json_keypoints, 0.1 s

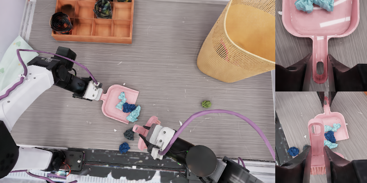R 140 -20 218, 35 86 -36, 93 -37 1, 22. L 265 172 51, -18 -68 -71, -97 24 1, 25. Camera 161 -1 751, 18 1 -98, 7 -100 0
{"right": {"points": [98.1, -123.9, 262.0, 120.7, -12.7, 218.0, 159.4, -28.1, 218.5]}, "left": {"points": [287.0, 254.0, 135.4, 243.3, 177.5, 50.9, 287.0, 166.5, 50.3]}}

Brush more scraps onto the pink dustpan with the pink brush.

{"right": {"points": [97.1, -122.2, 263.2, 132.7, -14.8, 222.0, 151.0, -22.7, 222.1]}, "left": {"points": [287.0, 254.0, 135.4, 255.4, 174.5, 50.8, 274.8, 169.6, 50.5]}}
